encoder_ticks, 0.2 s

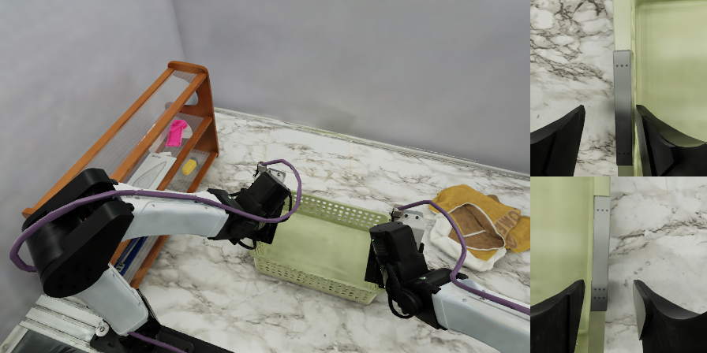R joints 41 86 40 -5 29 24, 301 -137 60, 74 -1 -68, 5 -100 7, 47. L joints -33 87 44 -12 -24 -24, 314 171 60, 67 6 -74, 0 -100 -8, 48. Camera -109 10 753, 63 21 -75, 32 -95 0
2513,3026,2506,1996,2380,2325,47,1671,3036,2554,1910,1773,1773,48

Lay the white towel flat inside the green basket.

2512,3026,2509,2013,2383,2362,48,1673,3037,2565,1925,1798,1749,48
